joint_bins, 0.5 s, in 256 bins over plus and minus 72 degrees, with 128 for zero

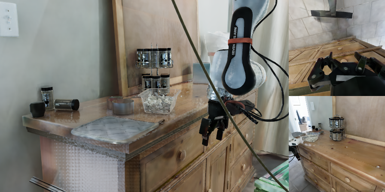R joints 8 15 3 -167 1 188 9, 339 68 182, 9 3 -99, -4 100 3, 88. Camera -231 906 547, 74 -65 -19, -66 -75 0

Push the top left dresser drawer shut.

done
